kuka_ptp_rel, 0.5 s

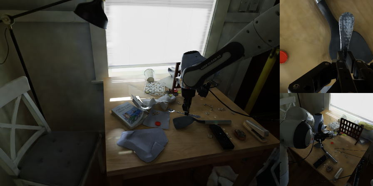R joints -9 31 -1 -109 -4 133 -23, 586 -114 73, -13 -3 -99, -29 96 1, 12. Camera 282 607 646, 58 -62 -53, -72 -70 3

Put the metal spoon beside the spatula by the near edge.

PTP_REL {A1 1.29, A2 -8.47, A3 1.82, A4 -16.29, A5 0.28, A6 10.17, A7 0.05}
GRIP(0.0)
